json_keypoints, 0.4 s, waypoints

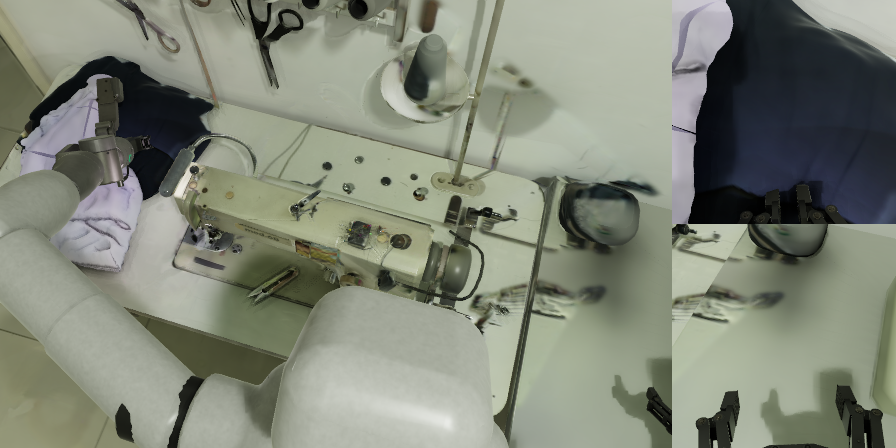R 262 -442 179, 78 28 -56, 35 -94 2, 72. L 505 620 63, 60 27 -75, 42 -91 1, 13. Camera -35 22 1131, 40 12 -91, 28 -96 0
{"right": {"points": [168.5, -475.4, 246.2, 245.8, -398.8, 177.7, 278.3, -485.1, 180.0]}, "left": {"points": [432.5, 587.8, 153.4, 511.3, 604.8, 63.0, 497.8, 634.5, 62.7]}}

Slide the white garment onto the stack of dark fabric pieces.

{"right": {"points": [168.5, -475.4, 246.2, 245.8, -398.7, 177.7, 278.3, -485.2, 180.0]}, "left": {"points": [426.5, 589.2, 150.9, 503.8, 605.6, 58.9, 489.5, 636.8, 58.9]}}
